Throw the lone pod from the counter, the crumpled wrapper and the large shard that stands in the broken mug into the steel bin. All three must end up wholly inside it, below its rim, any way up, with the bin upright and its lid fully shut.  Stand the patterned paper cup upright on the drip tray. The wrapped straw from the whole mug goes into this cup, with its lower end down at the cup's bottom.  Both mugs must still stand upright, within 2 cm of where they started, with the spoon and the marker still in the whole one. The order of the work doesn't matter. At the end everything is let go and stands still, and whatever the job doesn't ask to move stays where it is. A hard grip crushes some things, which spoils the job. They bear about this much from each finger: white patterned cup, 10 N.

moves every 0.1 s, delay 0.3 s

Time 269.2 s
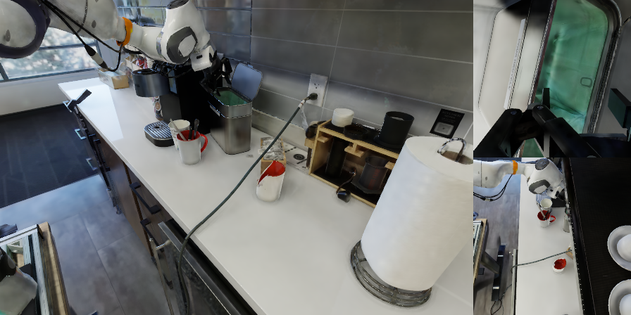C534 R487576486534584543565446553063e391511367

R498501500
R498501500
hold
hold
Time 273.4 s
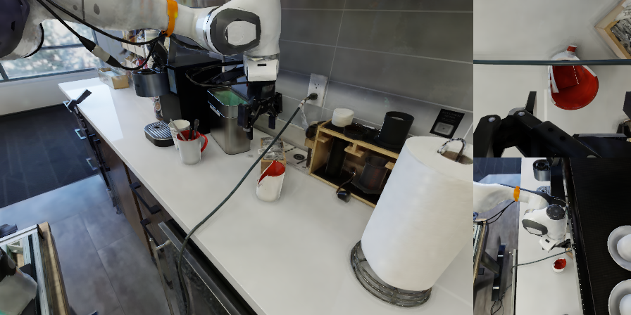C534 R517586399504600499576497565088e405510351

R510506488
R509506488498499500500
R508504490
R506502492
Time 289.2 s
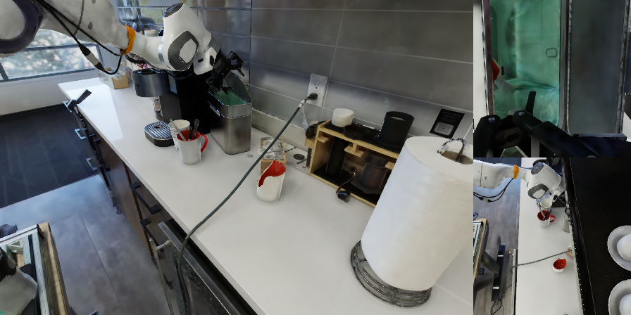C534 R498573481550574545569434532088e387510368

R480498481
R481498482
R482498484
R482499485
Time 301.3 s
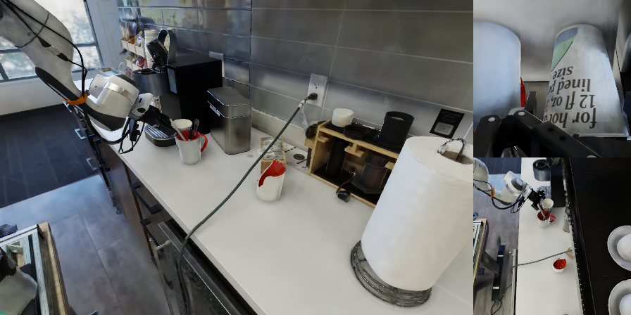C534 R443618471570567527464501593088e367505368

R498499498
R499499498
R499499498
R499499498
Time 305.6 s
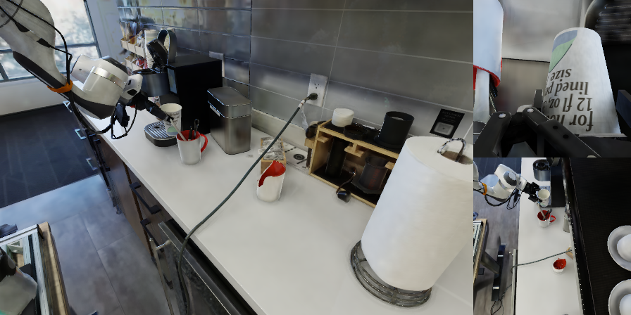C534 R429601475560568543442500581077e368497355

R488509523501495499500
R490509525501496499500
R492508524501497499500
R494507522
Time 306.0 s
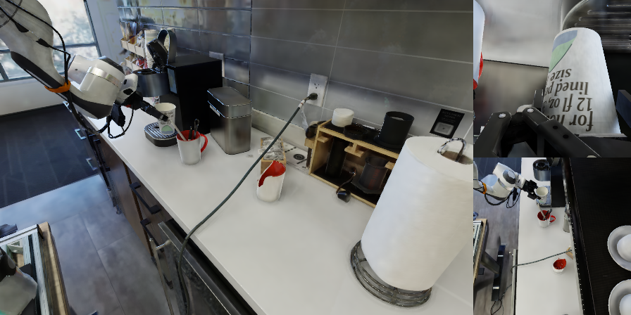C534 R424602478558568545438501578077e367497356

R496508519
R497510517
R497511516
R496512516
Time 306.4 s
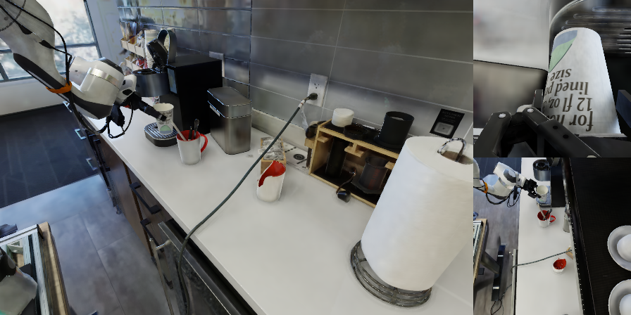C534 R422603481557568546436502577077e366498358

R497511516
R497508515
R498506514
R498505513503500501500
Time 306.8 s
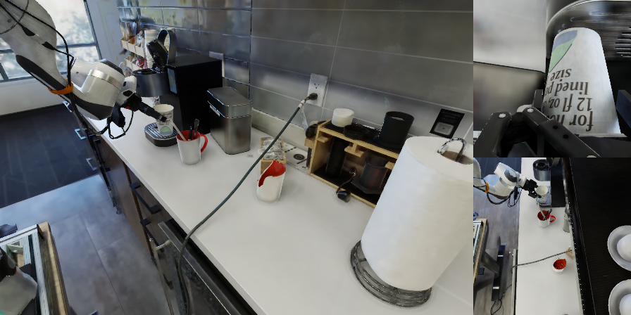C534 R421605482557568546436503577077e366499360

R498504512503500501500
R498504512503500501500
R499504510
R500503507
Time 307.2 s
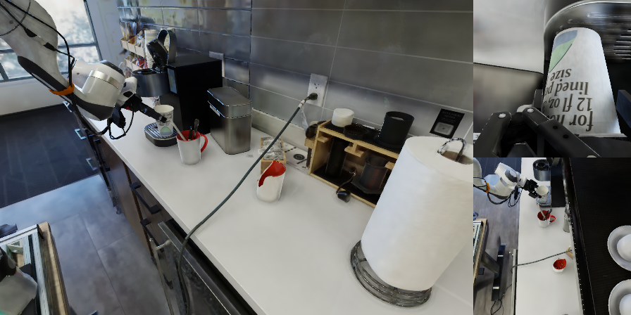C534 R421606483557568546436502577077e366500361

R502502504
R502500501
R502499499
R501499498
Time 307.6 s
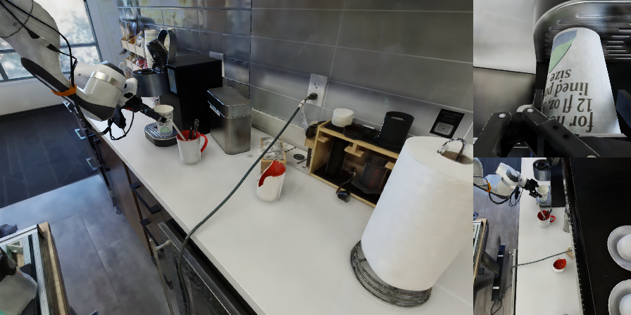C534 R421607486557568547436500577077e365501363

R500499498
R499499498
R499499498
R499499498
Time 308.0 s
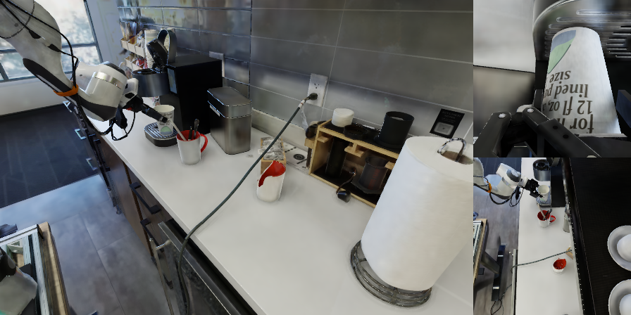C534 R421607486557567547436500577077e365501363

R499499498
R499500498
R499500498
R500500498
R500500498
R500500498
R500500498
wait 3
R500499498500500500512
R500499498500500500512
R500499499500500500509
hold
hold
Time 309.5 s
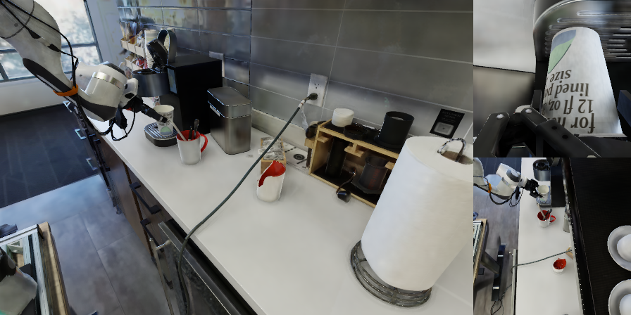C534 R421607485557567547436500577088e365501363

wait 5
R493501494
R485501488
R474499479
R466496472
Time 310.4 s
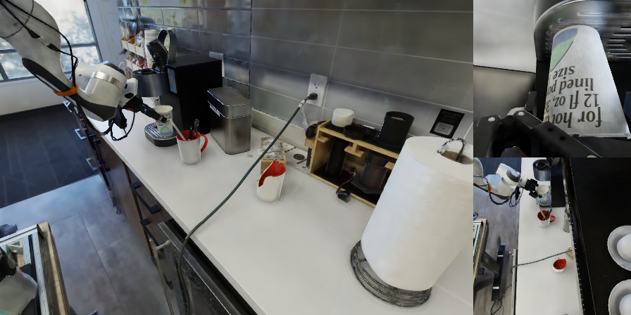C534 R421607485557567548436500576088e365501362

R459484465
R455472459
R465459454498504500500
R477451448495507502500
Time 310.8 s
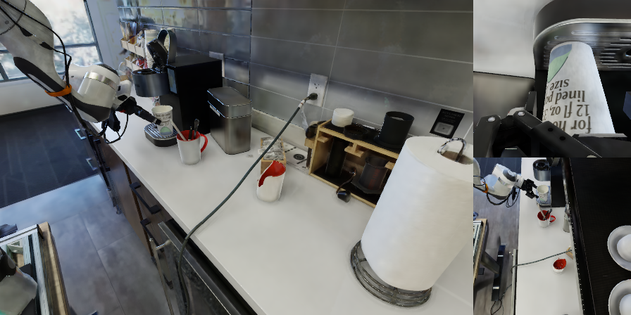C534 R413607480556568548435500576088e364498356

R501459451492510504500
R520470456489511505500
R533482462487512506500
R526493474489509504500
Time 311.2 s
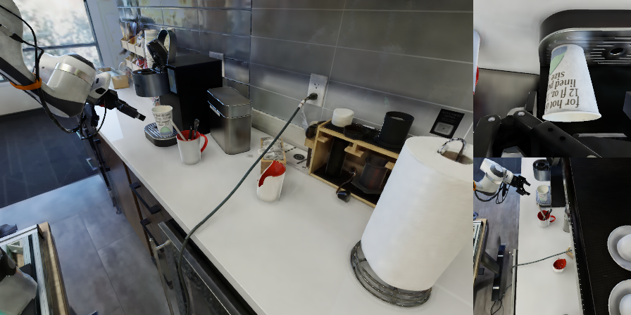C534 R405595469558568544439501579088e365492343

R528496479489509505500
R529496481489509505500
R531493483489509505500
R529491487490508504500
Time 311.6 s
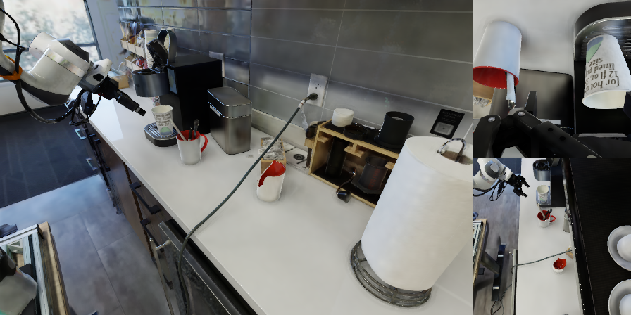C534 R414590459559574531448505585088e367490334

R525491490492507504500
R520493492493506504500
R516495494493505504500
R513496496494504503500
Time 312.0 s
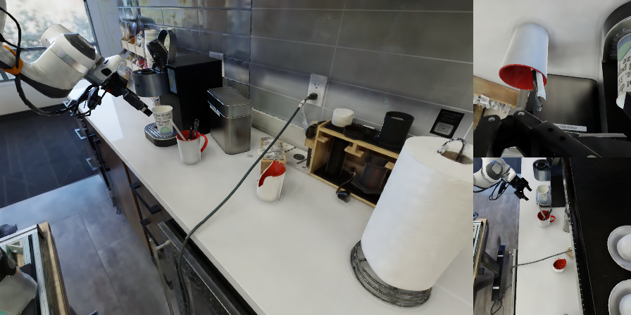C534 R423588453559578520456511589088e368490333

R511497498494503503500
R510498499495503503500
R509499499495503503500
R510499500495503503500
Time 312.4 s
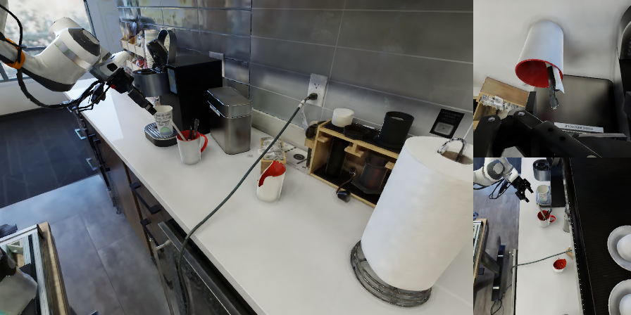C534 R427586451558580514460513591088e368490333

R509500501495503503500
R506501503495502502500
R504502504496501502500
R502503505497500502500
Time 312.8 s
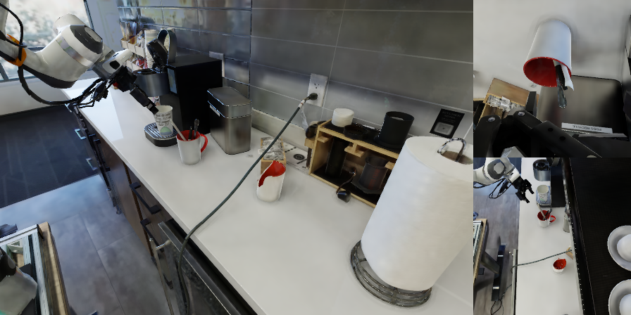C534 R429585449557581511462515591088e368490333

R501503505497500502500
R501503505497500502500
R501503505497500502500
R502502505
R502501504
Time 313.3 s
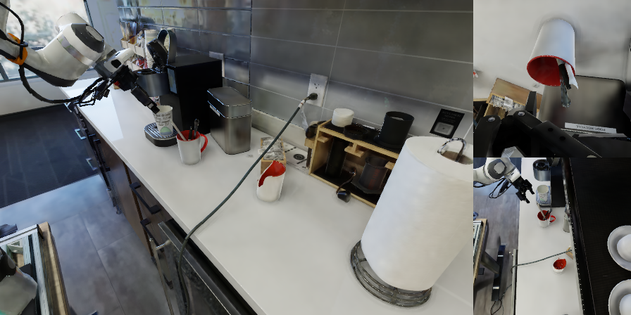C534 R430585449557582509463516591088e368490334

R501501503
hold
hold
R499499499
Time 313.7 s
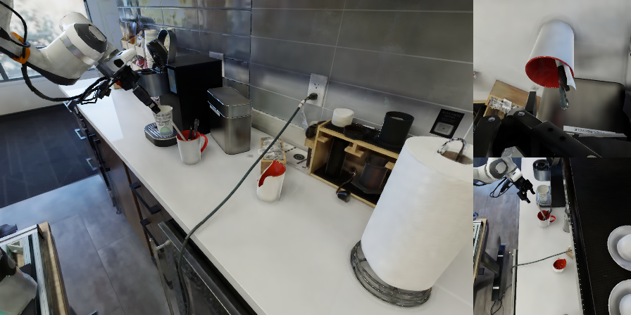C534 R431586450556582508462517591088e368490335

R499499499
R498499499
R498499499
R499499498
R499499498
R500499498
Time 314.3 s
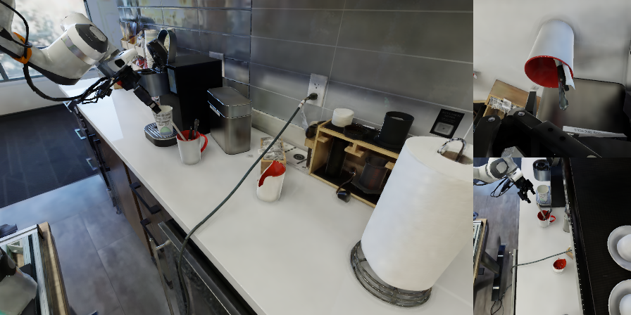C534 R431586450556582507463518591088e368491336

R499499498
R499499498
R499499499
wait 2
R499501498
R499501498
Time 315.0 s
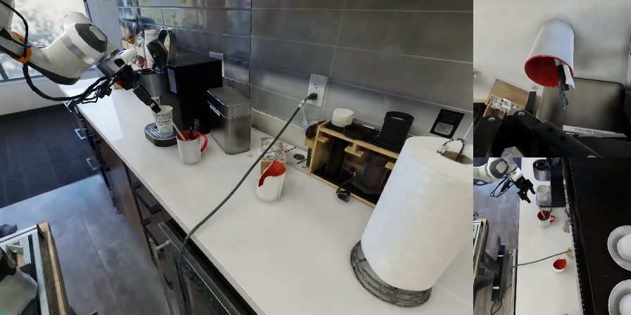C534 R431585450556582507463517591088e368491336

R499501499
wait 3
R509512501499501500460
R518522503499501499460
R519523504499501499460
R522527508499501499465
R522527510500500499475
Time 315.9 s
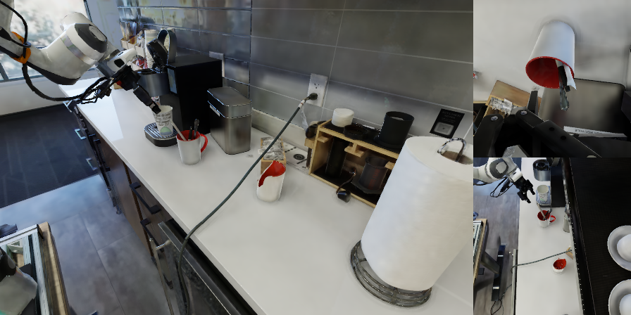C534 R431587449556583506463518591076e368491337

R521525512500500499484
R520522512500500498493
R516515512
R515512513
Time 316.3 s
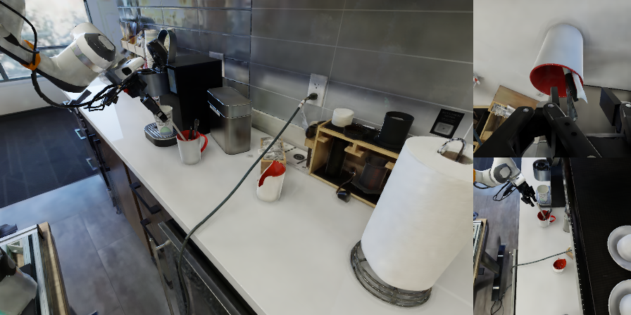C534 R436594448556583504464520591040e368492341

R514509514
R514509513
R514509513
R515510513
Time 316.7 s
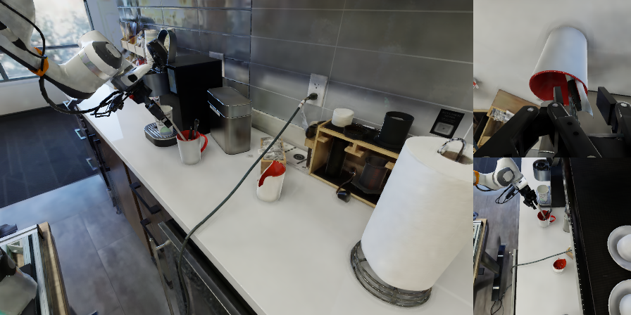C534 R438598448556583503465521591040e369493344

R515510513
R513508512
R511506512
R510504512
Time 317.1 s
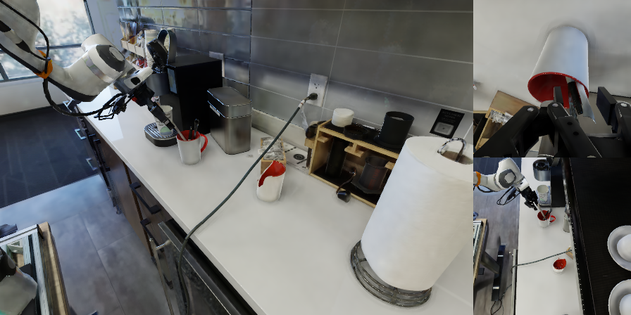C534 R440600449556583503465521591040e369493346

R509502512502499498460
R509502512502499498460
R509502511502499498463
R508502509501500498473
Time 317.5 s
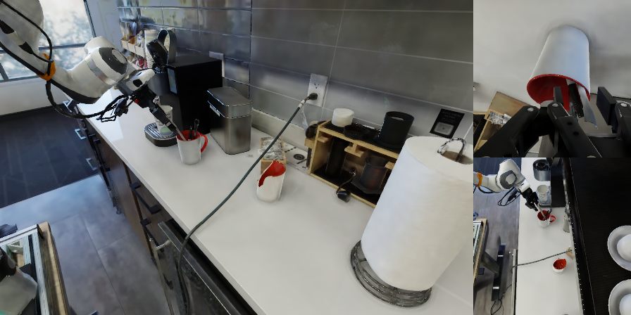C534 R441601449556583503465521591037e369494347

R505501507501500498482
R503500504500500499490
R501499502500500499490
R500499501500500499490
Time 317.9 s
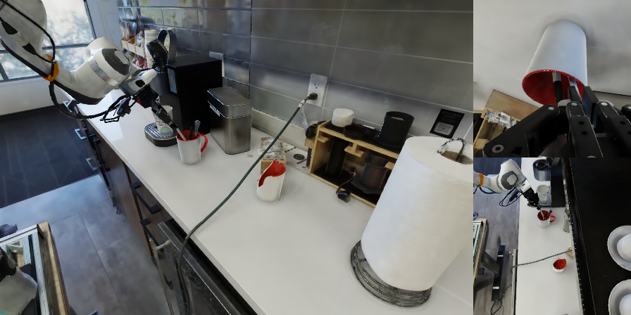C534 R443602451557582504464520591011e369494349

hold
hold
hold
hold
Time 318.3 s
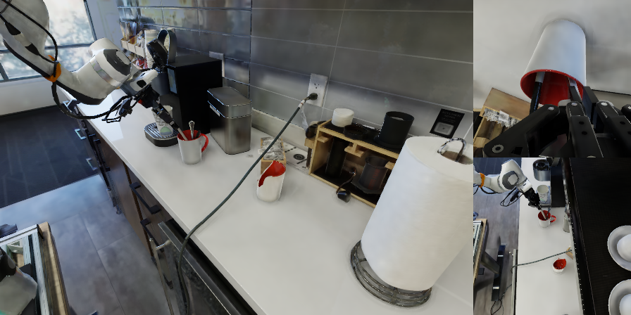C534 R443602452557582504464520591011e369495350

hold
hold
hold
hold
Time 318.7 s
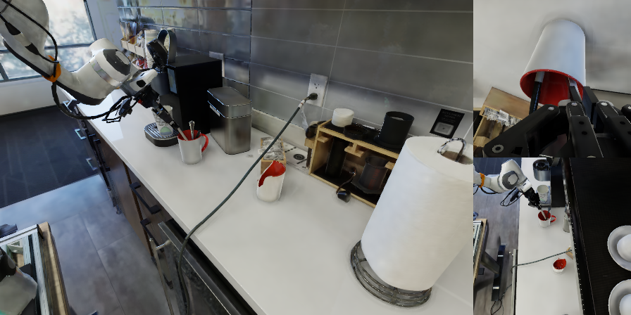C534 R443602452557582504464520591011e369495350

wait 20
R491484499
R483469499
R475453500
R470443501
R467438502
R466437501
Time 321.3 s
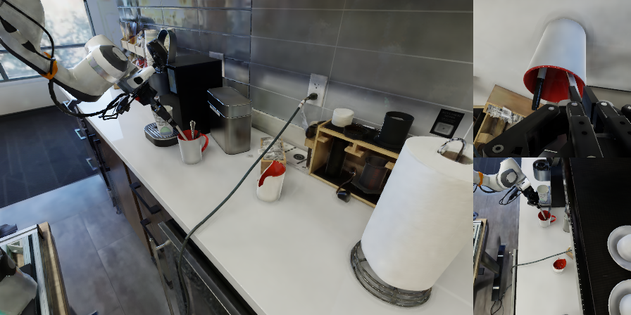C534 R440596451558581504465521592010e368493346

R468438502502497507490
R469440504504496512490
R478451505507494519490
R485460506509493522490
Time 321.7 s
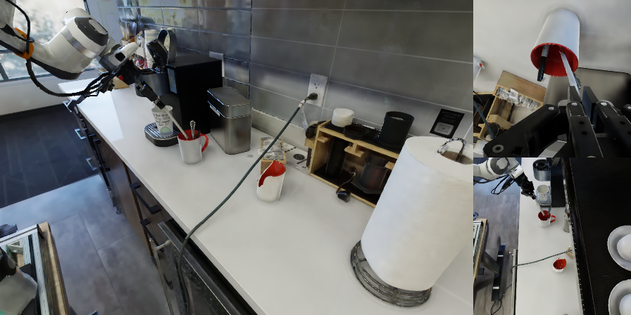C534 R431576452559581505466519592010e368491336

R492470508511492524490
R497476510512491524490
R499479517513491524490
R500479522514491524490
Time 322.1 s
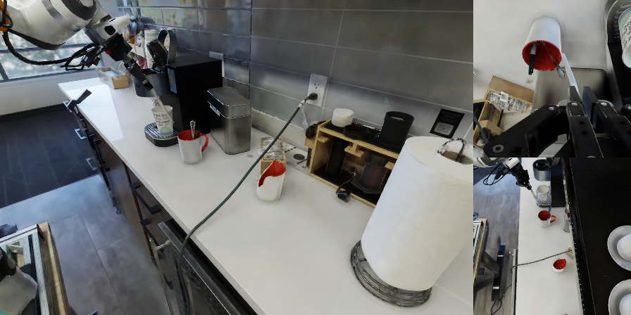C534 R425562452542590514460504592010e369489327

R500482536512492520490
R501485549511493515490
R502489556509495510490
R503505559506496505490
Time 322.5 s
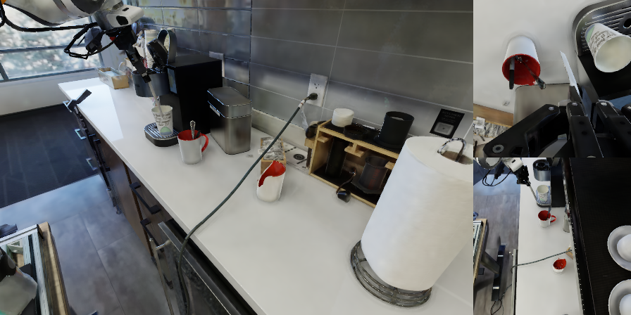C534 R424557454517595527456483588010e371489324

R505520558503498501490
R507524550
R508533540
R508538530503498499490
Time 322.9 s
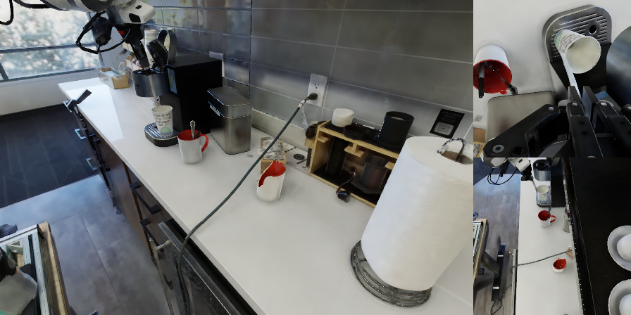C534 R422556464507594533455473585010e371490331

R508533522503498499490
R508537517503499499490
R507537515503499500490
R506536513503499500490
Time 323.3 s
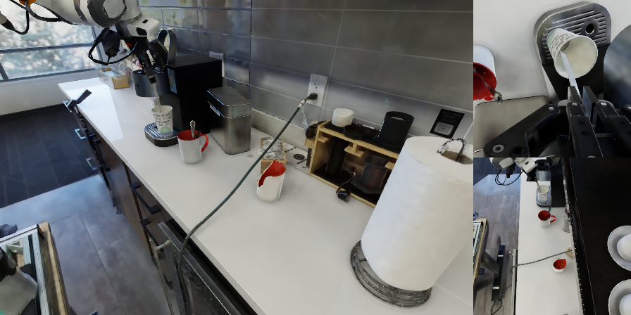C534 R422566472507595532455475586010e369492341

R507533513503499500490
R507528513504499499490
R507523513504499500490
R507517512504499500490
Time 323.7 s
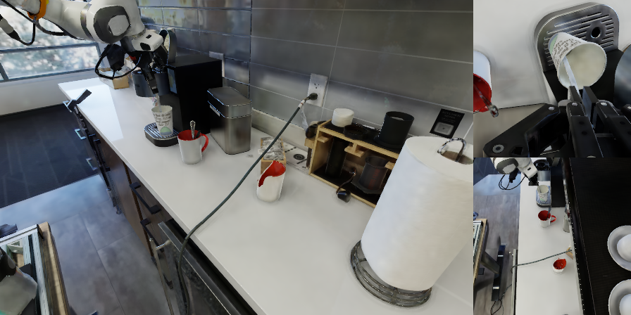C534 R422576473507595531455475586010e368493345

R507514511503499500490
R507512511503499499490
R507512511503499499490
R506513511504499500490
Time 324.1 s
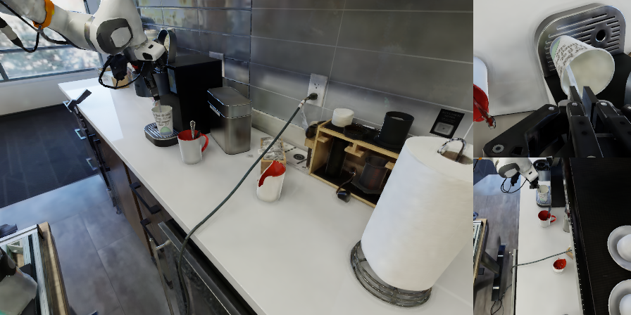C534 R422582474507595532455475586010e368494347

R506514511504499500490
R506514511503499500490
R507511511503499500490
R507507510503499499490
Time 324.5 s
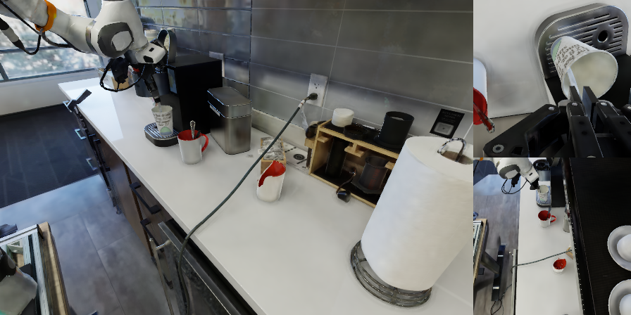C534 R422584474507595532455475585010e368494349

R507505510504500499490
R507503510504500499490
R507504509503500500490
R507504509
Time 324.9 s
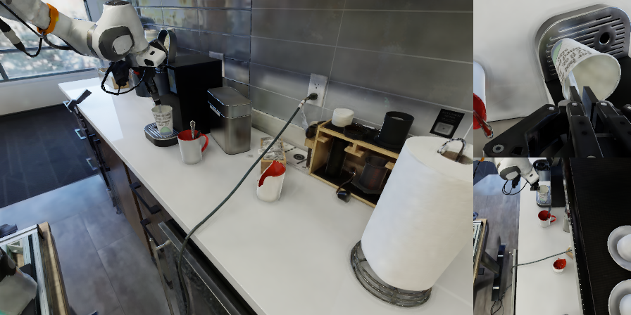C534 R422586475507595532454475585010e368495350

R506504507
R505503506
R503501505
R501499504
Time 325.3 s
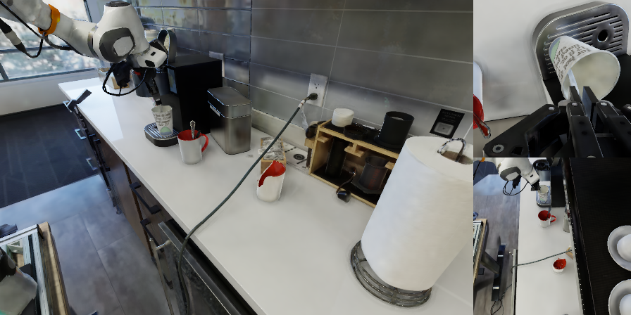C534 R423587476507594534455473585010e368495350

R500497503
R500497502
hold
hold
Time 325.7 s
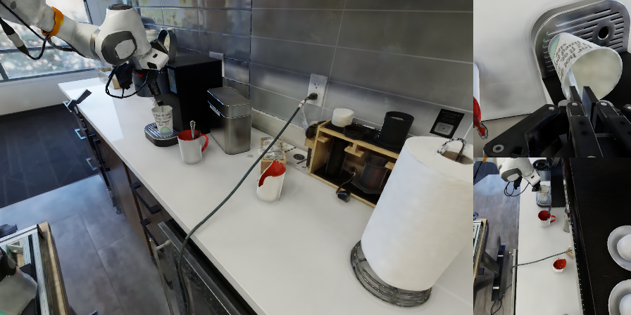C534 R424587477507594534454472585010e368495351

hold
R500501498
R499501498
R499500498
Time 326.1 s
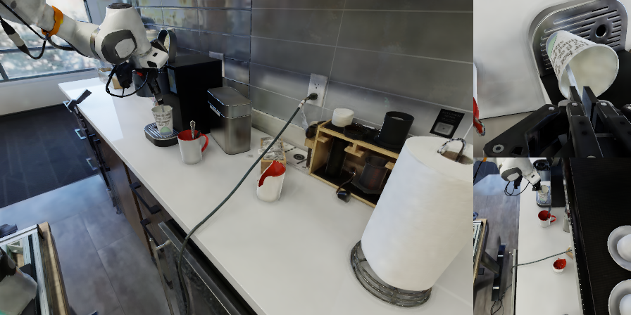C534 R424587477507594535454472585010e368495352

hold
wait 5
R500499499500500500540
R500500499500500500540
R500500499500500500539
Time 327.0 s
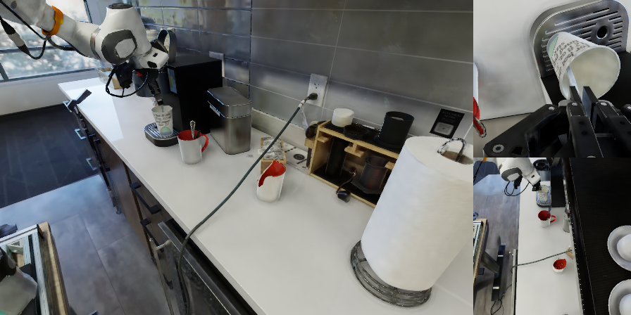C534 R424587477507594534454473585010e368495352

R500500499500500500530
R500500499500500500521
R500500499500500500512
hold
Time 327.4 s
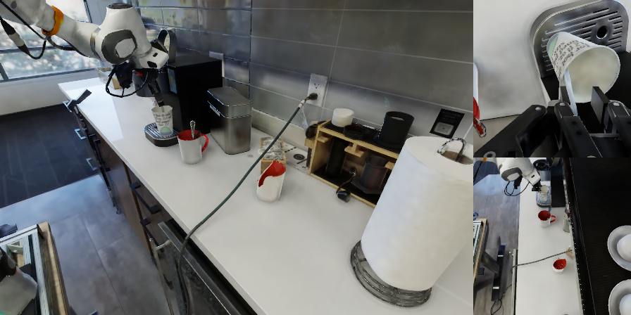C534 R424587477507594534454473585038e368495352

hold
hold
hold
hold
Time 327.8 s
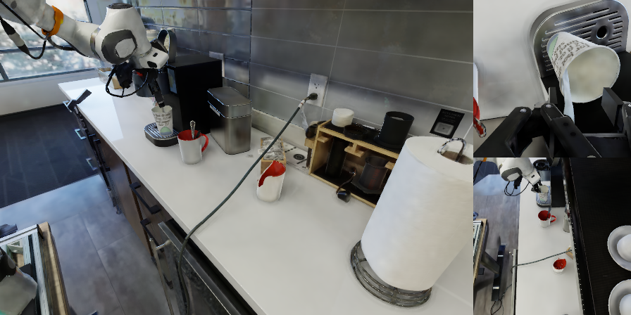C534 R424587477507594534454473585051e368495350

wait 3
R499486494
R498473489
R496460480
R496451472
R494452460
R493456450
R491465446
R490471447
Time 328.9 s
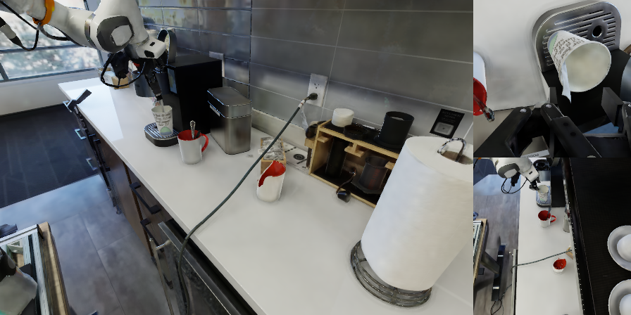C534 R424574472507594534453472584051e369492341

R491482462
R493492477
R494500490
R496504497
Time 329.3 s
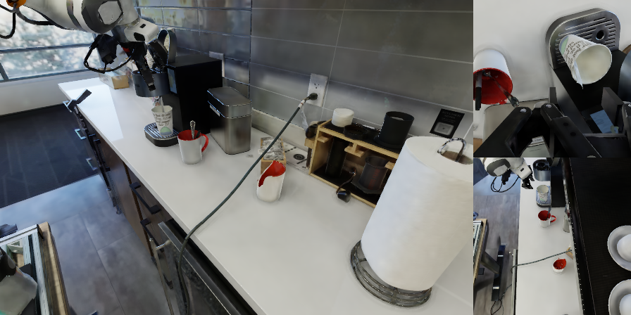C534 R423563458506594534454472584051e371490327

R498505500499502497500
R500503501500502497500
R501502501
R502500502
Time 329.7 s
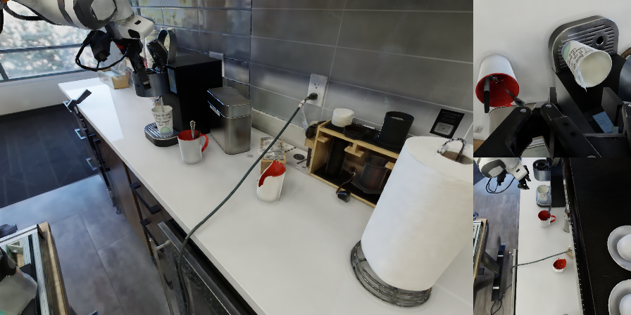C534 R421563455505594534454472584051e372489322

R503500501
R502499501
hold
hold
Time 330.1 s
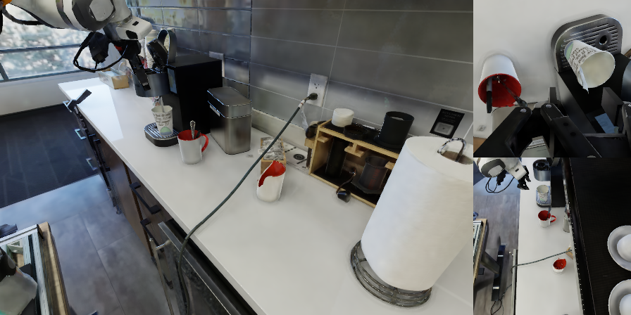C534 R421563455507594534454473585051e371489322

hold
hold
hold
hold
